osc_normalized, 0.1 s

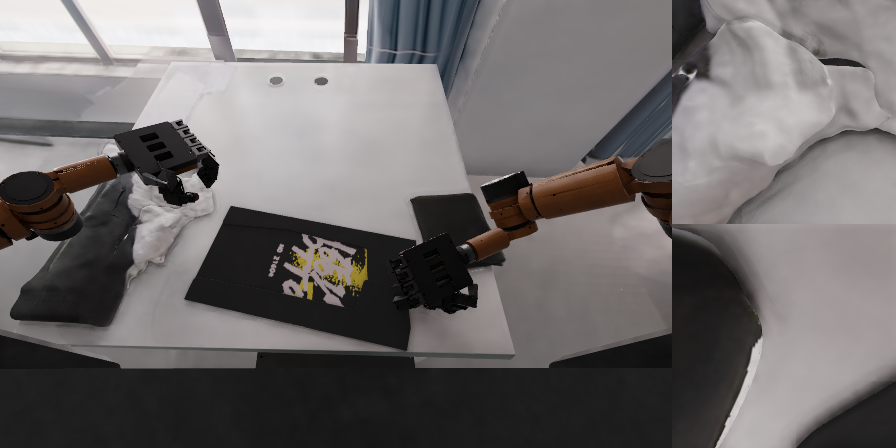R 332 -184 8, 7 7 -100, -20 -98 -8, 0, tips -97 -85 136, -86 -91 117, -45 -83 114, -38 -90 41, -19 -109 35. L 584 357 146, -8 7 -99, 98 -18 -9, 46, tips -95 75 148, -99 121 153, -77 139 149, -37 91 42, -18 109 36. Base. Head 0 58. Camera 100 -1 744, 53 0 -85, 0 -100 0

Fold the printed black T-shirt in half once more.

[-0.009, -0.001, 0.071, -0.006, 0.003, 0.000, 1.00, 0.000, 0.000, 0.000, 0.000, 0.000, 0.000, 0.015, 0.036, -0.042, 0.000, 0.000, 0.000, 0.000, 0.000, 0.000, 0.000, 0.000, 0.000, 0.000, 0.000, 0.000, 0.40, 0.000, 0.000, 0.000, 0.000, 0.000, 0.000, 0.000, 0.000, 0.000, 0.000, 0.000, 0.000, 0.000, 0.000, 0.000, 0.000, 0.000, 0.000, 0.000, 0.000]
